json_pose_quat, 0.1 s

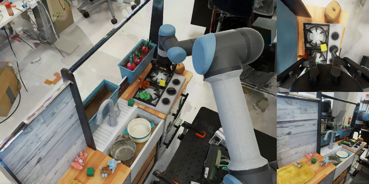R 658 -391 229, 0 0 -100, -98 -19 0, 54. Camera 214 539 1269, 35 -55 -76, -84 -54 0
{"arm": {"position": [0.658, -0.391, 0.229], "rotation": [0.000, 0.771, -0.637, -0.003], "gripper": 0.054}}

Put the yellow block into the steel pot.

{"arm": {"position": [0.658, -0.394, 0.219], "rotation": [0.000, 0.794, -0.608, -0.003]}}
